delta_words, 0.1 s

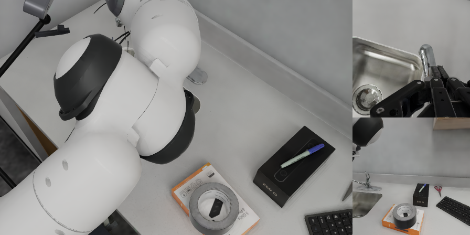R -134 690 859, -38 86 34, 47 -14 87, 0. Camera 897, 0 83 56, 100 0 0

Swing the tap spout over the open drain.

R right 13 down 21 away 17 tipnear 1 tipleft 4
